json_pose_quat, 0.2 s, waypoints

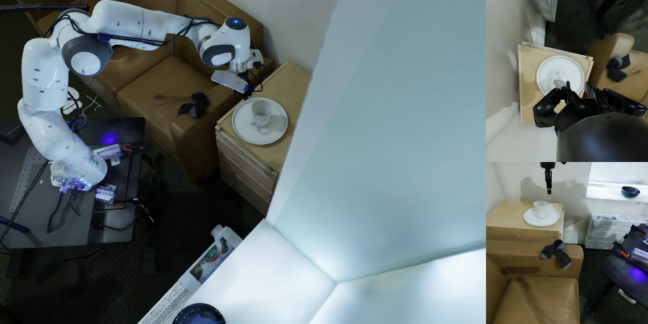R 635 244 419, 4 -3 -100, -82 58 -5, 38. Camera 599 -587 1434, 2 46 -89, 100 -5 0
{"arm": {"position": [0.635, 0.244, 0.419], "rotation": [0.011, -0.460, 0.888, -0.024], "gripper": 0.038}}

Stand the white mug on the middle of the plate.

{"done": true}
